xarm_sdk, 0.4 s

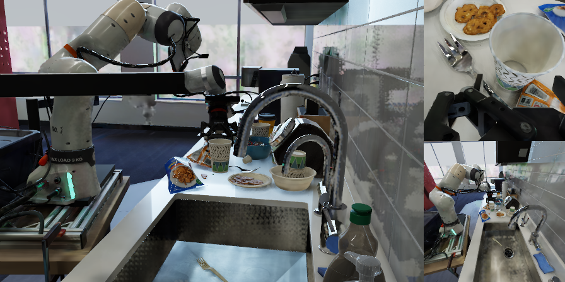R 434 356 256, 5 -72 -69, -100 -9 3, 88. Camera 370 -1110 629, 2 97 -23, 100 -2 0
arm.set_servo_cartesian([434.0, 356.2, 256.1, 177.8, -46.1, -83.1])
arm.set_gripper_position(847)

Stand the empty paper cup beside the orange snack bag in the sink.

arm.set_servo_cartesian([428.1, 329.0, 239.1, 179.9, -44.9, -85.0])
